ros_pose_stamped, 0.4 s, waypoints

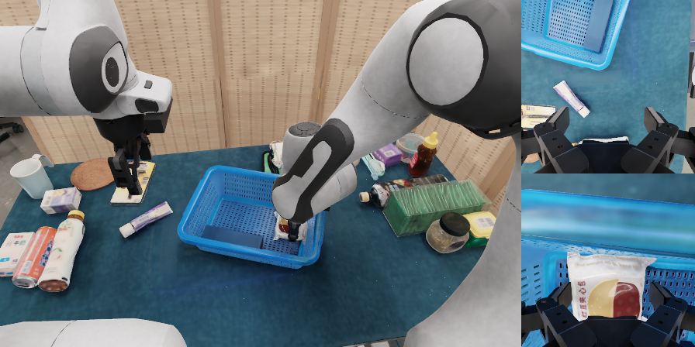R 424 -68 26, 0 0 -100, -98 19 0, 85. L 339 253 322, 4 1 -100, -100 -1 -4, 85. Camera -106 46 737, 72 -3 -69, -4 -100 0
right_pose: {position: {x: 0.4240, y: -0.0678, z: 0.0260}, orientation: {x: -0.637, y: 0.771, z: 0.000, w: 0.001}}
right_gripper: {position: 0.0848}
left_pose: {position: {x: 0.3387, y: 0.2527, z: 0.3219}, orientation: {x: -0.709, y: 0.705, z: -0.011, w: 0.018}}
left_gripper: {position: 0.0850}

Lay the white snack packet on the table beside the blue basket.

right_pose: {position: {x: 0.4306, y: -0.0652, z: 0.0185}, orientation: {x: -0.634, y: 0.773, z: 0.003, w: 0.001}}
